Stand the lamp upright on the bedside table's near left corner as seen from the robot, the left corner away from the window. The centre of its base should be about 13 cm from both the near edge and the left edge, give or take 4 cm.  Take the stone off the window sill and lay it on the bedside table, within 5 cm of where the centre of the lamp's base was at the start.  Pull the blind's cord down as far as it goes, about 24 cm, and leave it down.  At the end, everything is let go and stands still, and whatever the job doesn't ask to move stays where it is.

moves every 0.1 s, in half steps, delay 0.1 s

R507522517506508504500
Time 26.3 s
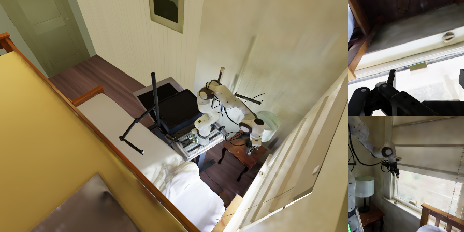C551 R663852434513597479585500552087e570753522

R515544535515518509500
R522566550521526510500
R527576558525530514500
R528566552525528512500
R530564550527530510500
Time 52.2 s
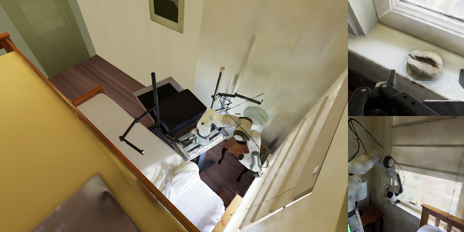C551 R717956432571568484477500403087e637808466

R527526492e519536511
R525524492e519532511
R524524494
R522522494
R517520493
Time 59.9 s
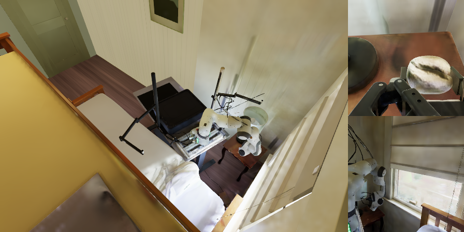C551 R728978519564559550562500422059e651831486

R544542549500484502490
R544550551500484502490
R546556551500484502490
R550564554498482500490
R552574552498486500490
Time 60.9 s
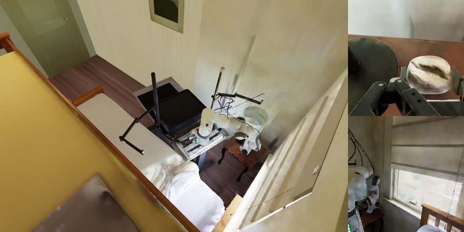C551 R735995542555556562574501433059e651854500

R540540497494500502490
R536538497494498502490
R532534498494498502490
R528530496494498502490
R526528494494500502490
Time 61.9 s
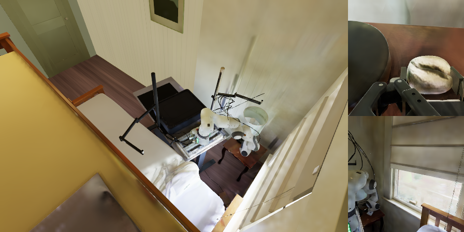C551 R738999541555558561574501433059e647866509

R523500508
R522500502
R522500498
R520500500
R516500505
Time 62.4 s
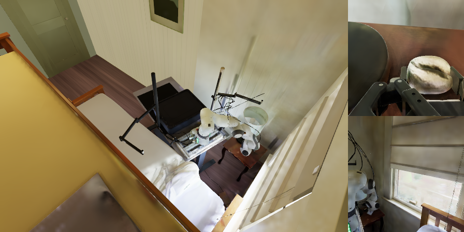C551 R739999542554558561575500433059e647867512

R508502505
R498508504
R490514501
R486518495
R486518495
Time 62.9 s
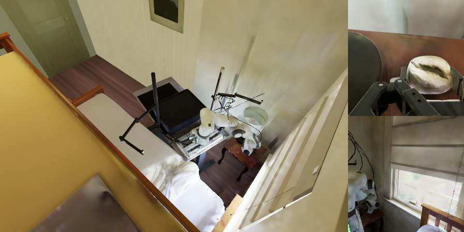C551 R742999543554558561575500434059e646868513

R488514495
R492510497
R496506498
R498504498
hold
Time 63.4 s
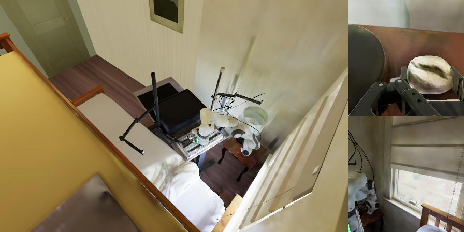C551 R741999542554558561575500434059e646869513

hold
R500498498500500500514
R500498498500500500513
R500498498500500500513
R500496498500500500507
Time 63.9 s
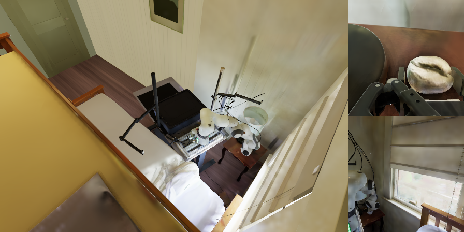C551 R740999542554558561575501433072e646869513

R506492502
R506492504
R506492504
R506492504
R506492504
R506492504
R506492504
R493470487
R480448469
R460416445
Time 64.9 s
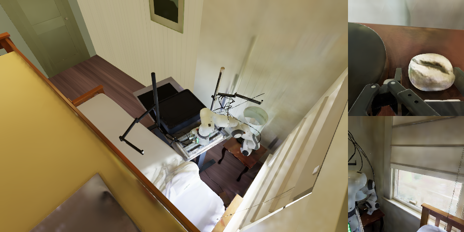C551 R739999542554559561575501433072e647867512

R444386426
R431368411502508498500
R441390434502508498500
R433388433504512498500e517348438
R424390430504514498500e505356435
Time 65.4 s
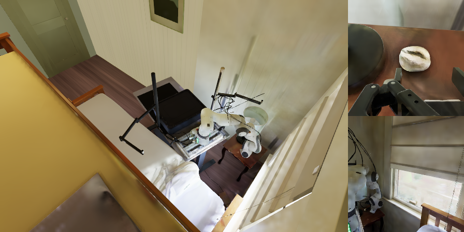C551 R732992528556558559573500432072e652847504

R417386414504520498500
R414382396504524496515
R436404421504518496515
R436402419504520496512
R435400413502522496500
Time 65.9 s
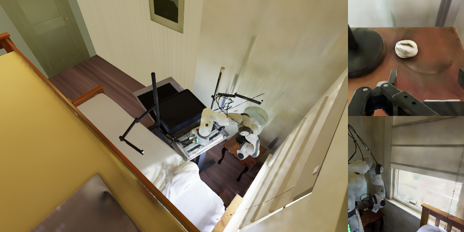C551 R720978513562557554565501424086e652827492

R428394401502524494500
R423388388502526494500e453382437
R423382380502528494500e445382434
R445406410502522494500
R445406410500520494500
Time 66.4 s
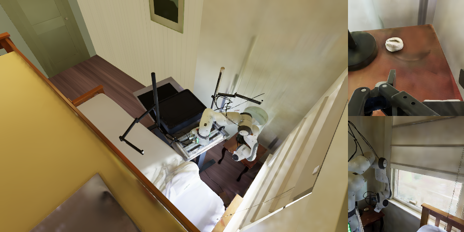C551 R707964496569556546555502416087e646812482

R441404410500520494500
R432398401500522494500
R427390389502524494500
R423384382501526492500
R421382382501526492500
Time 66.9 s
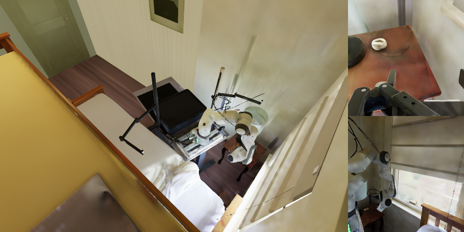C551 R696951478576555536542501409087e637799474

R421380384501526492500
R423380386504526494500e406402477
R423380390504524494500e402406483
R425378389506526494500
R425380387505526492500
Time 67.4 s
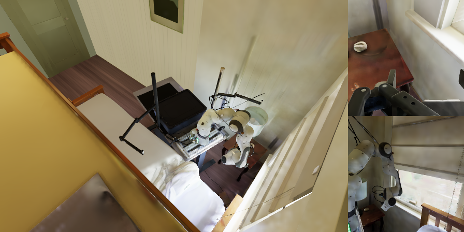C551 R681935456582553523528499404087e624784468

R425380389505526492500
R425382391505526492500
R425382391505526492500
R425382391505526492500
R425380391505526492500
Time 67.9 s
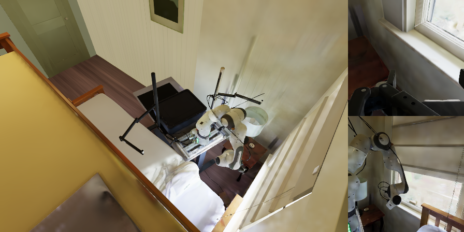C551 R666918435586551510512498401087e608772468

R425380391505526492500
R425382391503526492500
R423384392504528494500
R421386392504528494500
R419388390504526496500
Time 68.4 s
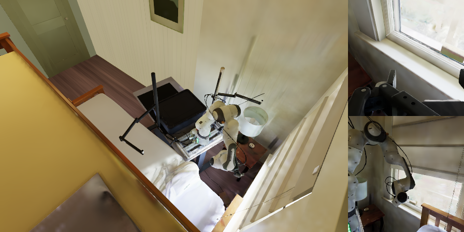C551 R651899413588547495495499400087e593763473

R419390390504526496500
R419390384502526496500
R419392382502528496500
R419394380502528498500
R419394380502526498500
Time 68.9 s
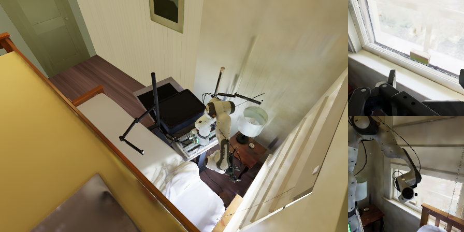C551 R637883395588544482480499402087e583758478

R419394380502526498500
R419394380502526498500
R417396380502526498500
R415396380502526498500
R415396380502526498500
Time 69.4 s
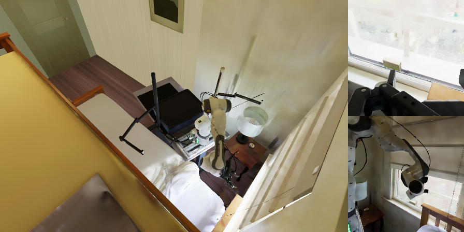C551 R623866375585542468465499406087e576756482

R415396380502528498500
R415396380502528498500
R415398380502526498500
R413398380502526498500
R410400379502526498500
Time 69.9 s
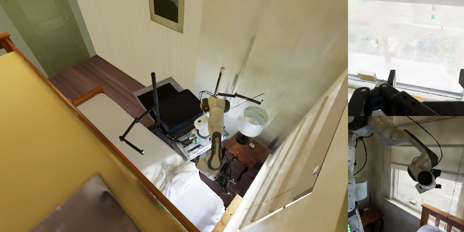C551 R607846353579538453449499414087e574756482

R410404375504526498500
R412410372504526500500
R414412370504526500500
R414414368504526502500
R438440400504520502500e508520453
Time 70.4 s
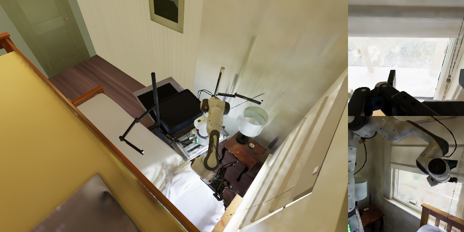C551 R591828334572536440436500423087e573757479

R463466431504512502500e505516463
R483488459504506502500
R490496473504504502500
R492496479504504502500
R492492481
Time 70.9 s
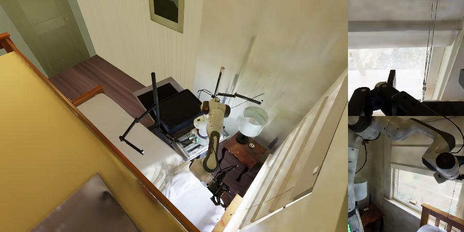C551 R587825328569536438433500426087e574759475

R495492482
R497494488
R498498494
hold
hold
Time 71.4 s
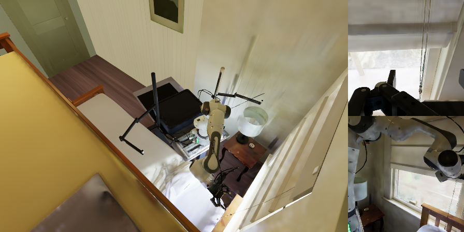C551 R587824325568537437432501427087e574759474

hold
hold
hold
R521512482500500500460
R535522465500500500460
R546530452500500500460
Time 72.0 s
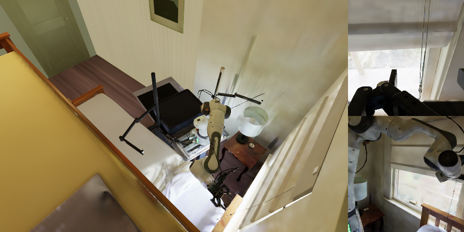C551 R587825325568538438432501426079e575760473

R539526453498502500466
R534524451498502498476
R529516456498504498486
R525510458
R523506462496504496500
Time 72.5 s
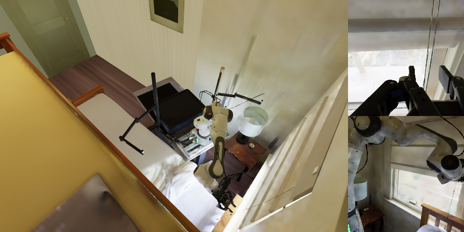C551 R594830319568539439433500426039e578763467

R522504468496504496500
R518504473
R516502475
R516502475
R516500475
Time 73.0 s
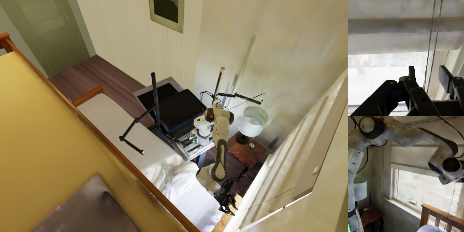C551 R598832315568539438433500426039e580766463

R514500479
R511498483
R507496485
R505494488
R505492490
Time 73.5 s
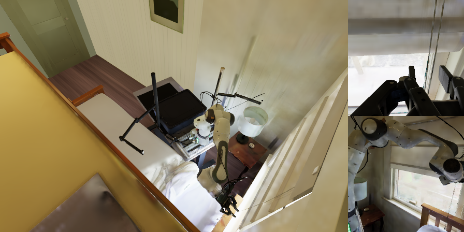C551 R599833313568539438433500426039e581767462

R504494494
R502498496
hold
hold
hold
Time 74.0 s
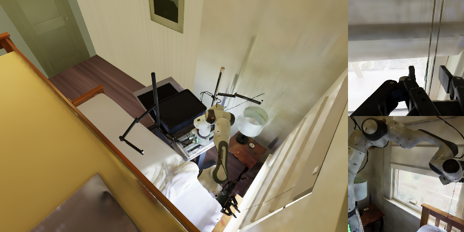C551 R600832312568537437432501427039e581767461

R498500500498498502460
R500500502498498502460
R502500502500498500464
R502500502500498500474
R502500502500498500485
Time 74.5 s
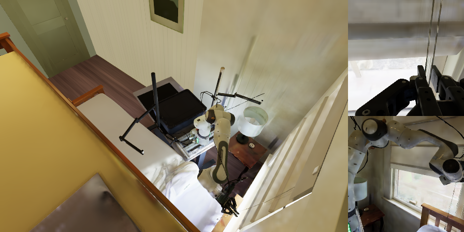C551 R599832312568537437432500427010e582767461

R500500502500498500493
R500500502500498500494
R500500502500498500494
hold
hold
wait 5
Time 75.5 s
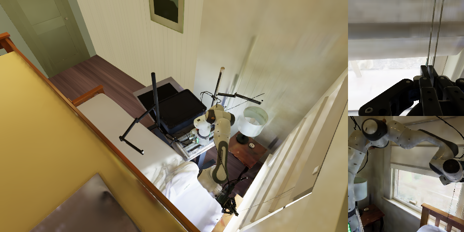C551 R599832312568537437432500427006e582767461

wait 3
R498530502
R496560502
R494588504
R494614506
R495628508
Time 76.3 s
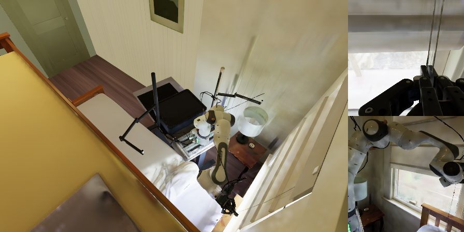C551 R599837312569537437433499426006e582769460

R497602510
R497602510
R497602512
R495612514
R495596514
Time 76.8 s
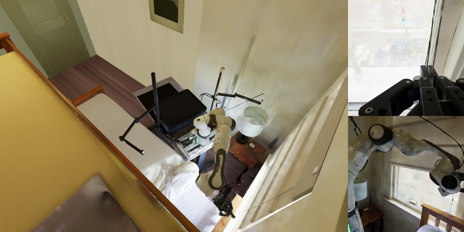C551 R599852312569537438433499426006e583773454

R495600512
R495604512
R495612514
R495596512
R495600512
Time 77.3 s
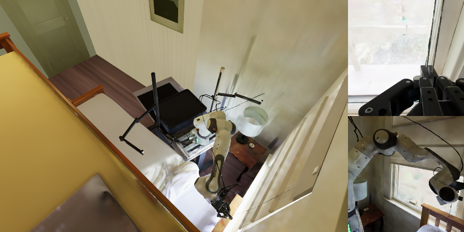C551 R598867313569537438433499425006e584779449

R495598512
R495596510e488534471
R495588510e488532473
R494578506
R494566504
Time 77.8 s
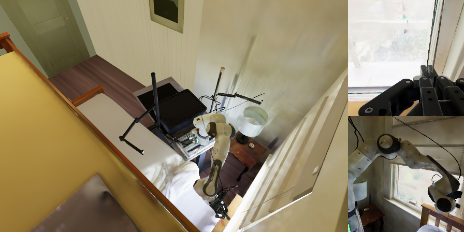C551 R597881315569537438434499425006e584784444

R498556502
R498550500
R498544500
R498542500
R498542502
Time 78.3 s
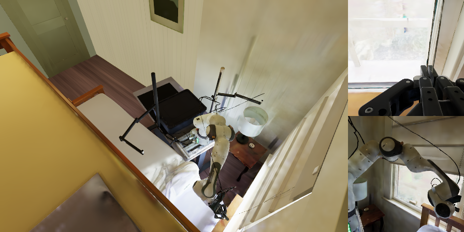C551 R597888315569537438434499425006e583787442

R498542502
R498540502
R498534502
R498528502
R498524502
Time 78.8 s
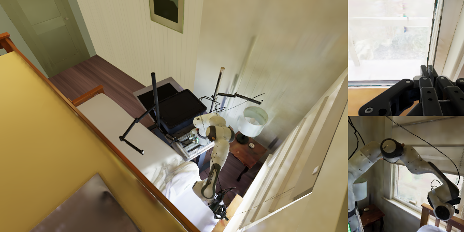C551 R597891315569537438434499425006e583789440

R498522502
R496518500
R494514500
R494510500
R494510502
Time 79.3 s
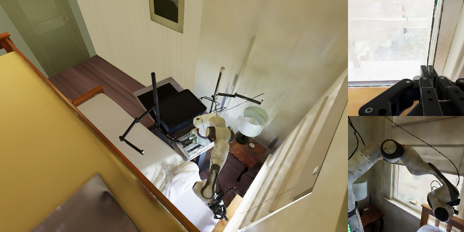C551 R597892315569536438433500426006e583790440

R496510502
R498510502
R498510504
R498510504
R498510504
R498510504
R498510504
R498510504
R498510504502502502520
R498510504502502502520
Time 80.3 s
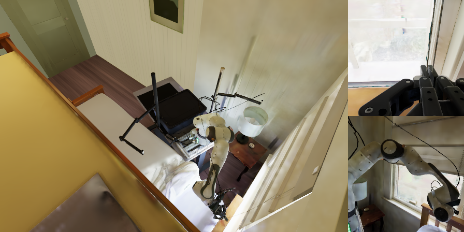C551 R597892315569536437432500426007e583790440

R500510504502500502518
R504492502500498500509
R506474496
R506468494
R504470496
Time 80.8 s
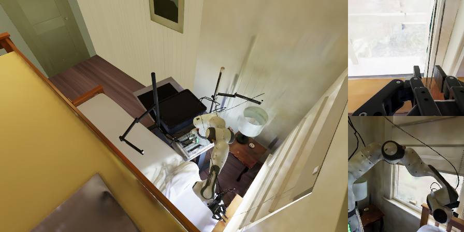C551 R596897316568539437432500427025e583791439

R504478500
R502488504
R500496506
R501504508
R482492525502500500540
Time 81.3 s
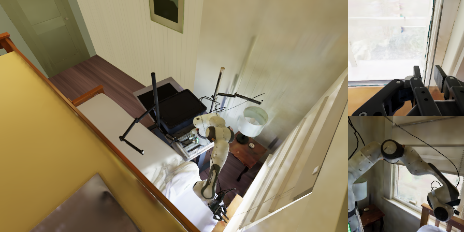C551 R597893314568537436432499427025e582789440

R463476543502500500540
R450462556502500500540
R458458549500498498540
R464458549500498496539
R471464544500498496529
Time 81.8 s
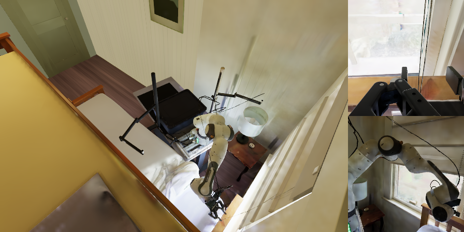C551 R590890320567539436431499427063e581786443

R475470540500498496519
R477474536498496498510
R480476530
R484478525
R486482523
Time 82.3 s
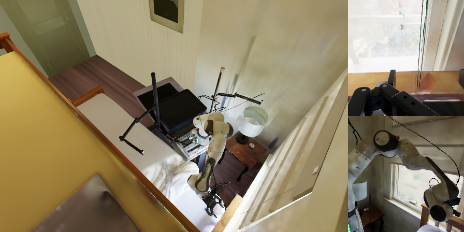C551 R585886325567539437431500427087e579780447

R488482521
R487484519
R487482519
R491486515
R495488510
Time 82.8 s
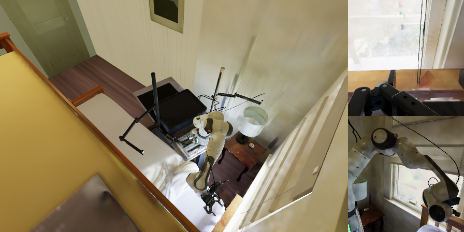C551 R583884328567539437431501427087e578778448

R497490508
R498492506
R498494506
R498494506
R496494504
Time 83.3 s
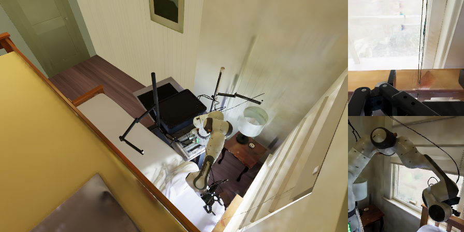C551 R583883328567538437432500427087e578778449

R496496502
R498496502
hold
hold
hold
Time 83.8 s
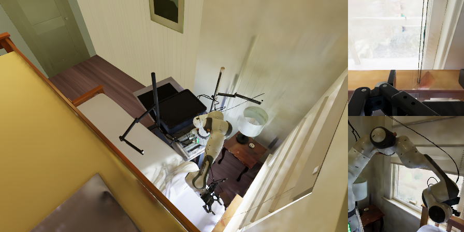C551 R582883329568537437432500426087e577777449

hold
hold
hold
hold
hold
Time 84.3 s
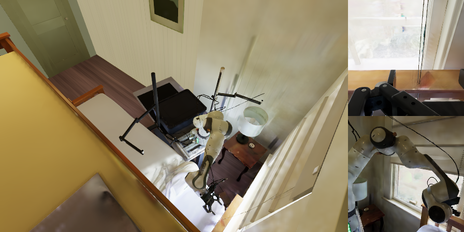C551 R582882329568537437432500426087e577777449

hold
hold
hold
hold
hold
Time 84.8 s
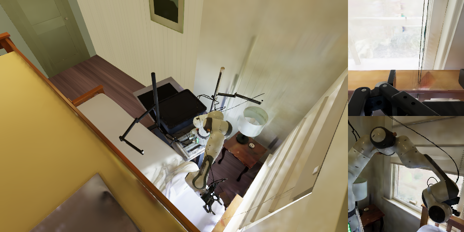C551 R582882329568537437432500426087e577777449

done
